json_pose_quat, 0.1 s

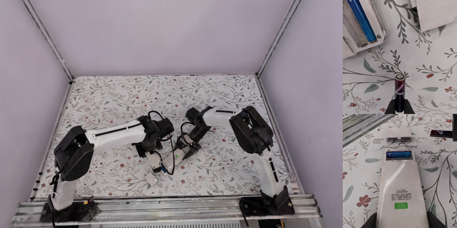R 235 -58 20, -53 64 -56, 77 64 1, 54. L 231 85 52, 6 9 -99, -39 92 6, 9. Camera -116 -2 889, 55 -2 -83, -3 -100 1
{"right": {"position": [0.235, -0.058, 0.020], "rotation": [0.424, -0.372, -0.801, -0.201], "gripper": 0.054}, "left": {"position": [0.231, 0.085, 0.052], "rotation": [0.040, -0.196, 0.979, 0.037], "gripper": 0.009}}

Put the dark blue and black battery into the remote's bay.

{"right": {"rotation": [0.423, -0.371, -0.802, -0.202], "gripper": 0.014}, "left": {"position": [0.206, 0.057, 0.076], "rotation": [0.152, -0.347, 0.924, 0.045], "gripper": 0.000}}
